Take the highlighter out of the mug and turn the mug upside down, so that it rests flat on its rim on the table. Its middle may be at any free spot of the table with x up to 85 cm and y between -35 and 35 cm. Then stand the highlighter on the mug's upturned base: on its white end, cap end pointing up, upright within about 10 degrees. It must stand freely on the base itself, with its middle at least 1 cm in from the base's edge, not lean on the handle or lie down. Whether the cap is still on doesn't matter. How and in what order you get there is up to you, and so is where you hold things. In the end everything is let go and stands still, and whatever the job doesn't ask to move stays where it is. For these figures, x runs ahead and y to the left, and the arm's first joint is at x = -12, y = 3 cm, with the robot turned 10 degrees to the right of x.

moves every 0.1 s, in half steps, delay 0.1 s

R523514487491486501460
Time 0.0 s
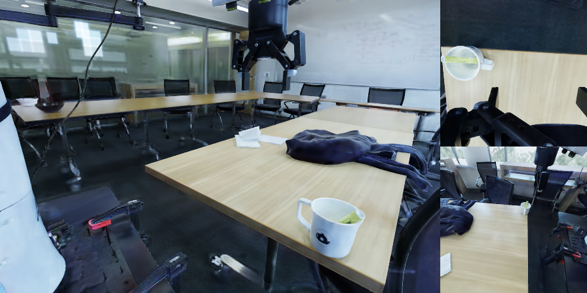C518 R524513374504600494421507562089e429410311

R547528474485474503460
R549528472483474504460
R563538465479468504460
R571544463476464504470
R562536466479468504480
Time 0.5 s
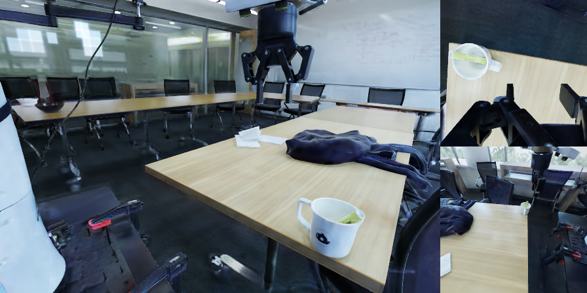C518 R530517370504599487414510550053e434410314

R565542464479466504489
R569546464476462504500
R560538467481468503500
R563546468478466503500
R569552466476462504500
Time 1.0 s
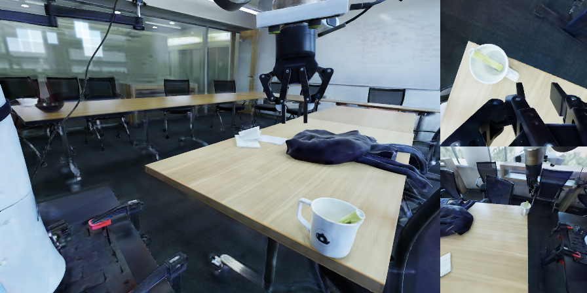C518 R539525364505597475405512530037e444412321

R558542471481468503500
R561548469481464503500
R566552466476460504500
R553540472482468502500
R553546472481466503500
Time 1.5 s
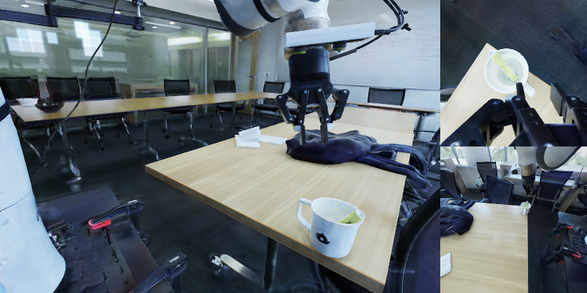C518 R548534359509593465401513508037e452415327

R557550470476460504500
R547536476481468503500
R545540477481466503500
R543538479481466503500
R539532479482468502500
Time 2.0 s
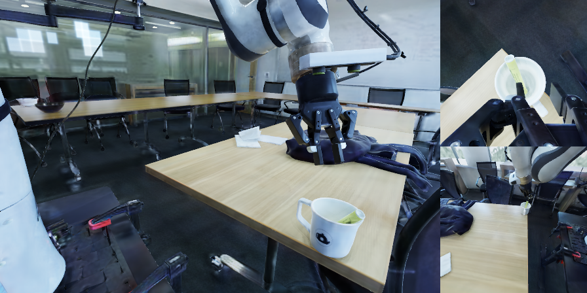C518 R555543355515588456401510486037e459419332

R534532480483470504500
R531528482483470504500
R529524483483472504500
R527520487485474503500
R521514491491482501500
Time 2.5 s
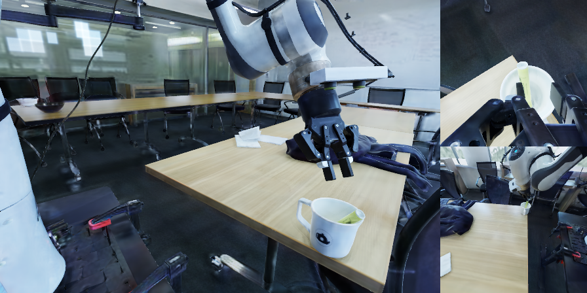C518 R560549351521584450405506469037e463422335

R519512492491482501500
R516510492489480502500
R515512490487476502500
R515514490487474502500
R512512492488480501500
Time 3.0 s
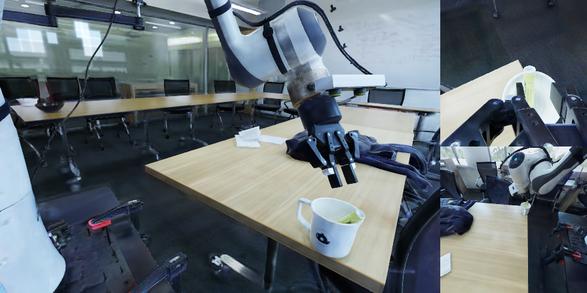C518 R562551350526581447409502458037e465423337

R506508494491486501500
R502504496496490501500
R501498497498494501500
R502496496
R501496494
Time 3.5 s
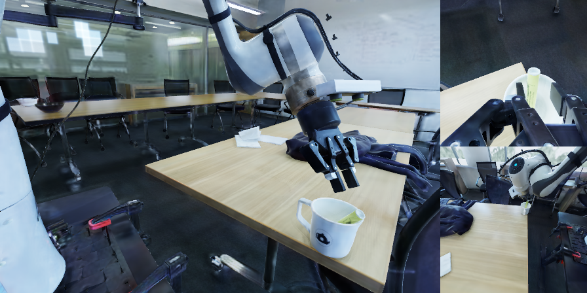C518 R563553350529579446412500453037e466424338

R501496497
hold
R497498499
R494498499
R496498498
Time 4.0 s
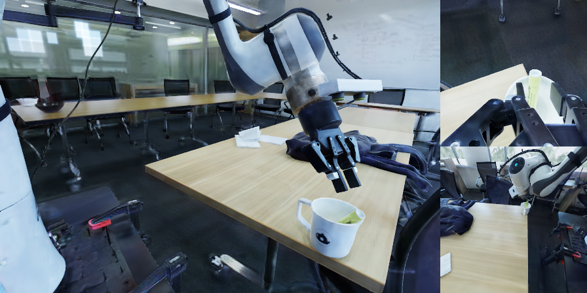C518 R564553349530579446413500452037e466424338

R496498498
R496498498
R497498499
R497496499
hold
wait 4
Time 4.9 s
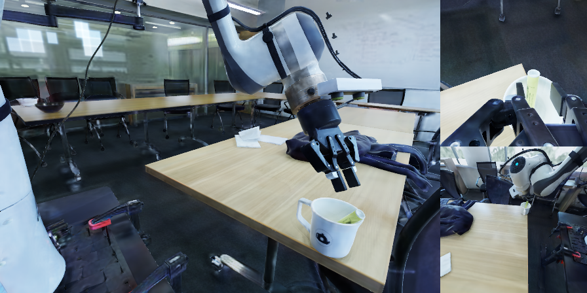C518 R563552349530579446413500451037e466424337

hold
R502514489
R503526476500498500500
R509536470
R511540469
R514540474
R513534484
R514530488
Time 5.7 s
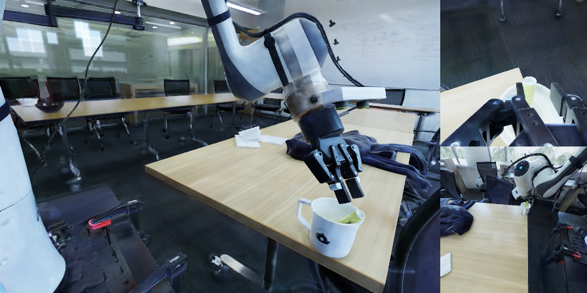C518 R563556344530579447414499450037e467424337

R515528490
R516528492
R517530489
R518530488
R518528491
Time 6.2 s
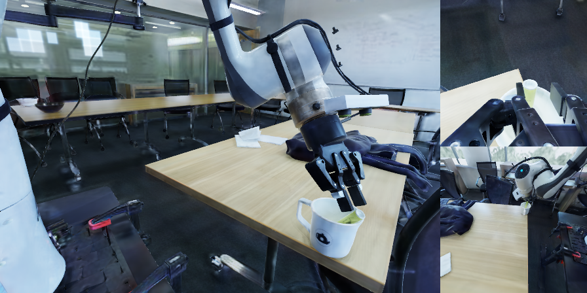C518 R564559343530579447414499449037e468425337

R517524493
R515518497
R516516499
R516514499
R516514499
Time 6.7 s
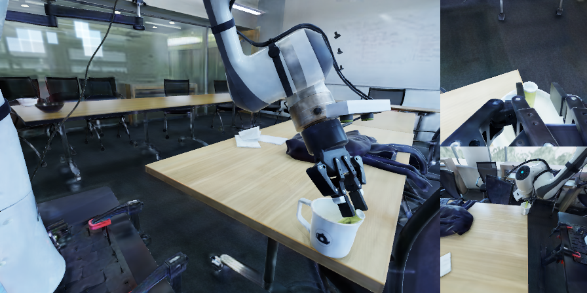C518 R564561342530579447414499449037e470426337

R514512500
R513510501
R509506503
R503502505
R501498504
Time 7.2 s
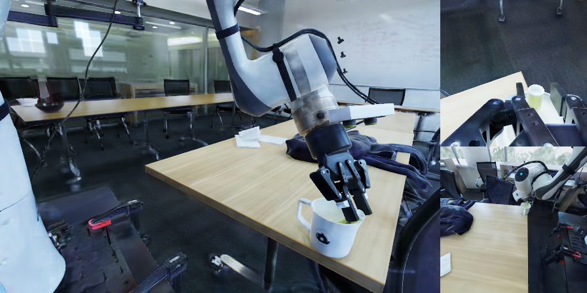C518 R566563341530579447413500451037e471428338

R497496502
R497496499
R496496498
R496496498
R496496498
R496496498
R496496498
R496496498
R496496498
R496496498
R496496498
R496496498
R496496498
R496498498
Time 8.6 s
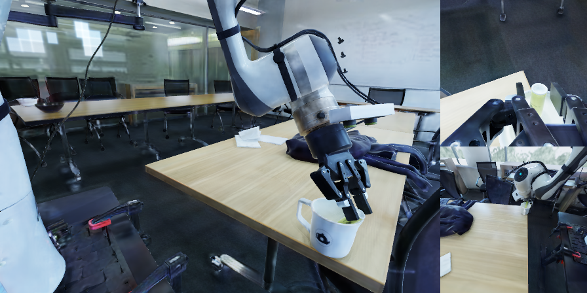C518 R567562342530579447413500451037e472428338

R494500499
R494500499
hold
hold
hold
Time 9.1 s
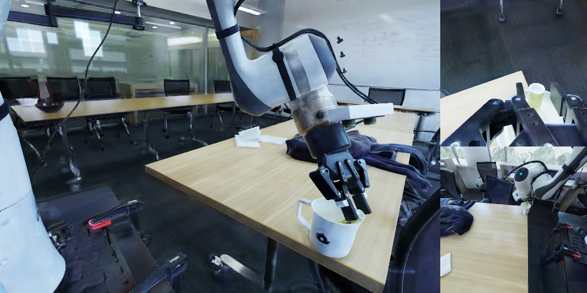C518 R566562342530579447413500451037e471428338

hold
hold
R500500500500498500463
R500500500500498500463
R500500500500500500465
R501500502500500500475
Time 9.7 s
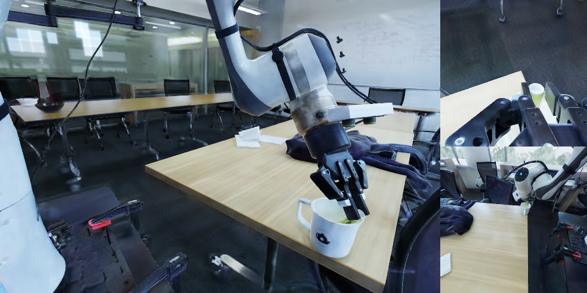C518 R566562341530579447413500451021e471427338

R501500502500500500482
R501500502500500500482
R501500502500500500482
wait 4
R507460493507500503490
R512420485513500508490
R516392477527500516490
R519378471538500521490
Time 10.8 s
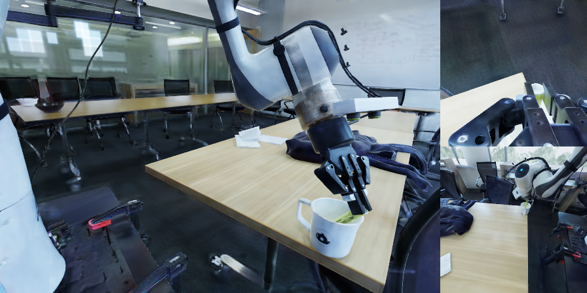C518 R567558341529581449413500450018e469425336

R514392486545500525490
R511412505547498527490
R505448547545498525490
R502476580543498525490
R502498580532498520490
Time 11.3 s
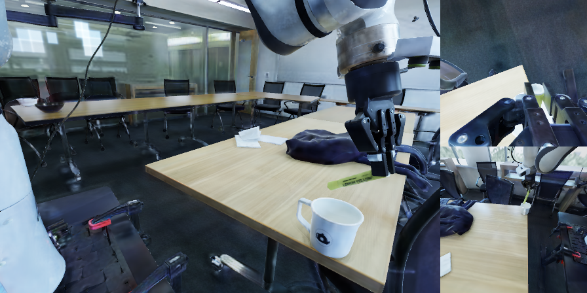C518 R569539341516595473413501451018e462418325

R504516586527498518490
R507530587525498517490
R509540590525500517490
R512550590524500515490
R514558589523500516490
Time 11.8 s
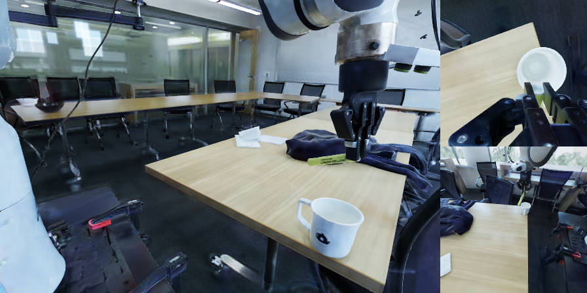C518 R567540357507599490413501450018e464419326

R514560587522500514490
R516568583522500514490
R517572580523502513490
R517576577522502512490
R520582573522502512490
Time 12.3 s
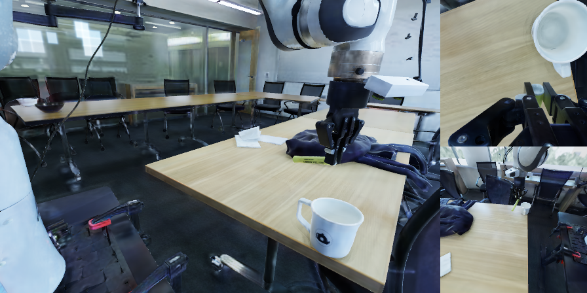C518 R564549372498600502413499450018e471424330

R522590569524502511490
R524592566523502509490
R526600557524502508490
R526606550525502510490
R524604544525502510490
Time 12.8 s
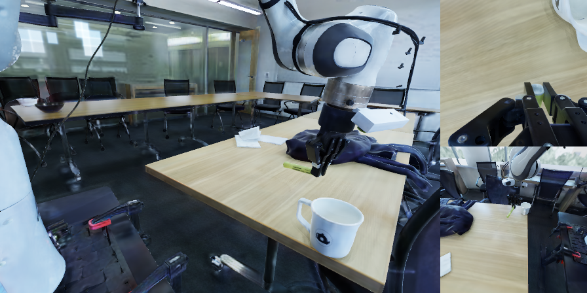C518 R563563385489598515414498450018e480432332

R525582531519502507490
R527574523515502504490
R527566518513504501490
R525562517513504501490
R523560513510504501490
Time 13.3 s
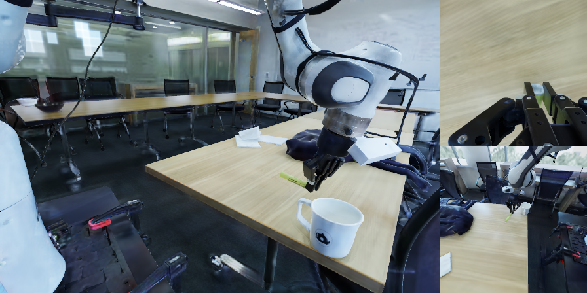C518 R563574388485597522414498449018e487440332

R522556512510502501490
R523550509509502499490
R523544509509504499490
R522540507507504500490
R519536507507504500490
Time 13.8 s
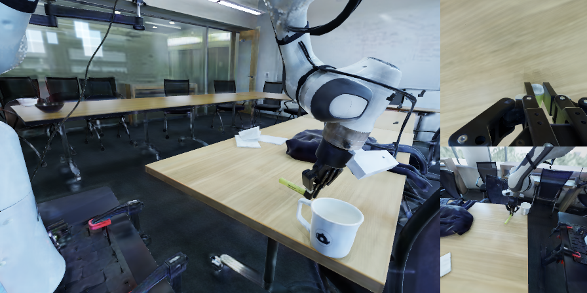C518 R563580389484596524414498449018e491444332

R519536504507504500490
R519538504506504498490
R518534502506504498490
R518530502506504498490
R518524502506502498490
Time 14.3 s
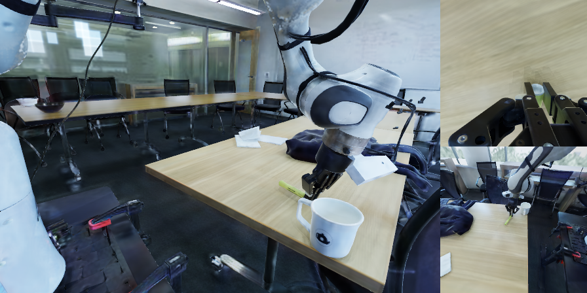C518 R563583390484595525414498450018e492446332

R518522502
R518520502
R517520503
R516520502
R511516502
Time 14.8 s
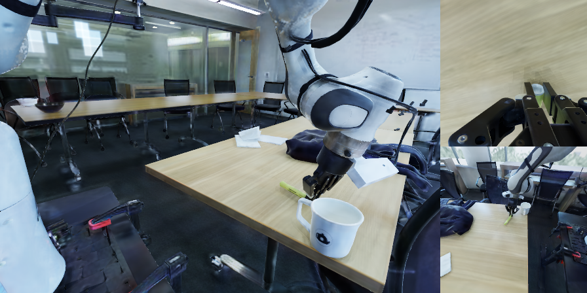C518 R565584390484595526414500450018e493447332

R506510501
hold
hold
hold
hold
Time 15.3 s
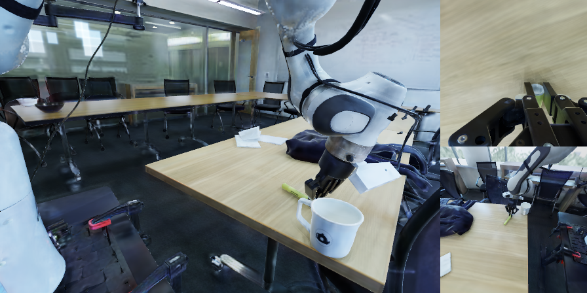C518 R566586390485595528413500450018e494449332

R497500499498500501527
R497500499498500501527
R497500499498500501527
R497498499498500501519
R500496500497500499510
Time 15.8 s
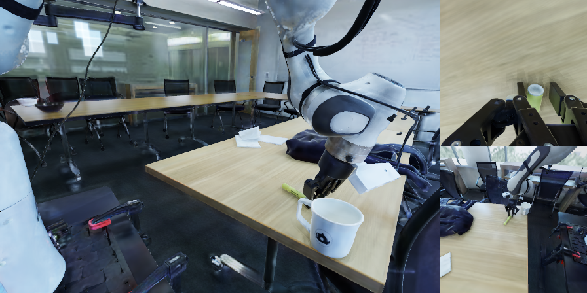C518 R566586390484595528413500450039e494449332

R500496500
hold
R501496497
R499496496
R501498494
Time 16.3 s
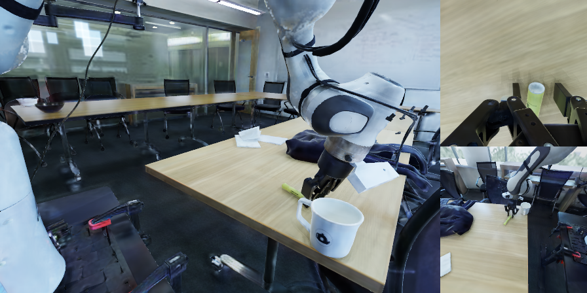C518 R566586391484595528413500450045e494449332

R500498493
R499498496
R498496497
R502468489491498494500
R504442481482496488500
R498430475472494480500
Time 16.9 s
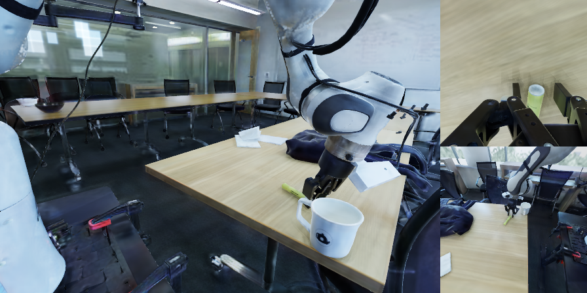C518 R568584389487596524414501450045e492447334

R482426473465492475500
R461434470461490473500
R449442469459490470500
R434450462460490469500
R426452458460490469500
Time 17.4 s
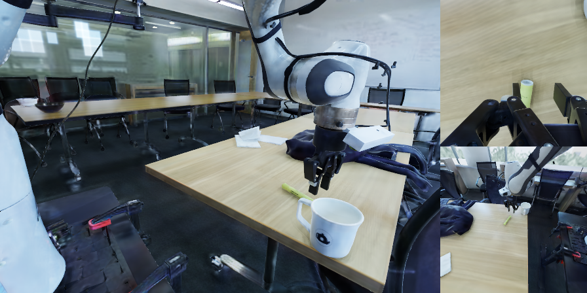C518 R566573386501600501417502445045e482438340

R416452453461490470500
R410452451463490469500
R411456453467490472500
R417462459471490474500
R428470464476492482500
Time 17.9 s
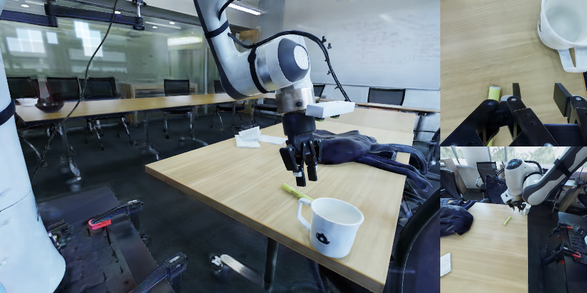C518 R555565379522594474421502439045e466428346

R439478466477492484500
R449484467478494486500
R459488470480494487500
R465490475482496491500
R472492480486498493500
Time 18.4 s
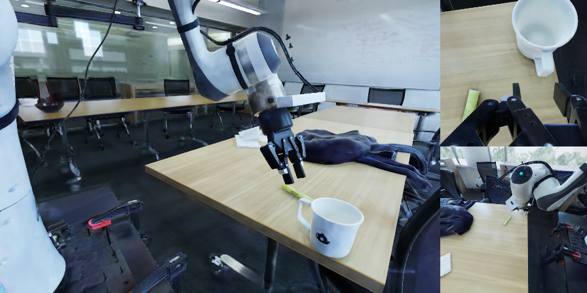C518 R547561374535586463424502435045e457423346

R478496481484496491500
R482500481482496488500
R484506479480494487500
R485510481480494487500
R488510486483496492500
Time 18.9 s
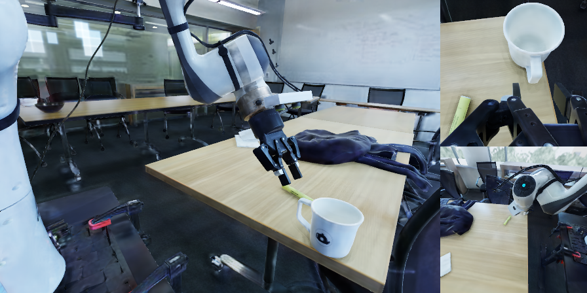C518 R544560371543578455426502433045e455423348

R493512490488498496500
R496510493493498500500
R499506496
R499506496
R501506497
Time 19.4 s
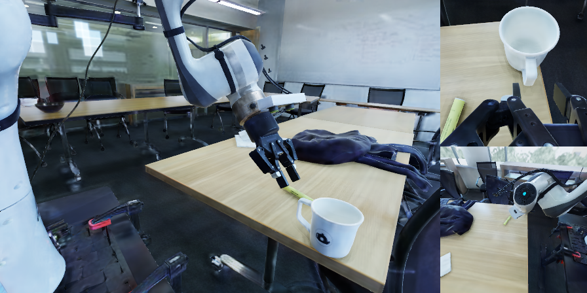C518 R543561370545576452426501432045e454424349

R499506498
R499504498
hold
hold
hold
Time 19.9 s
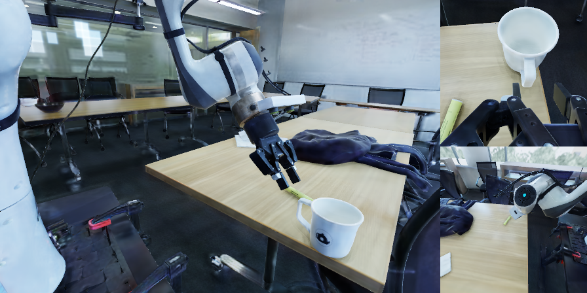C518 R543562369545575451427499432045e455424350

hold
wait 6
R509518492
R521534484
R526548478
R529552478
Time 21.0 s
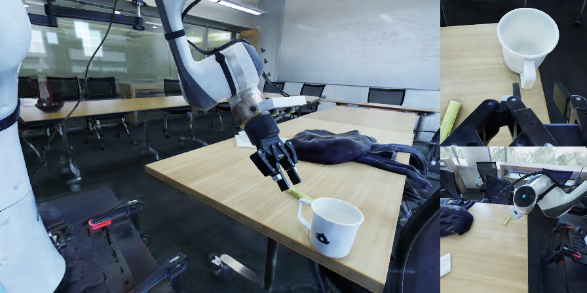C518 R544563368545575451427499432045e455425351

R528550481
R521538491
R518530495505502497500
R518526498507502496500
R515524497507502496500
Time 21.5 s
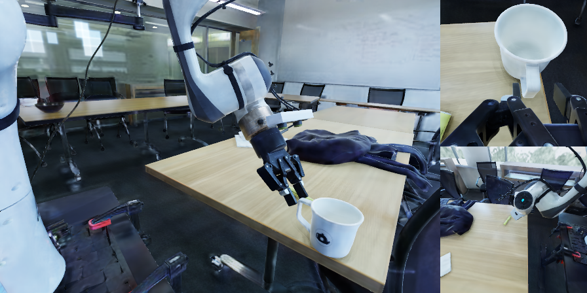C518 R547569364544574450427497432045e459429354

R516524495506500498500
R516524495506500498500
R516524495506500498500
R514522496506500498500
R511516498506502498500
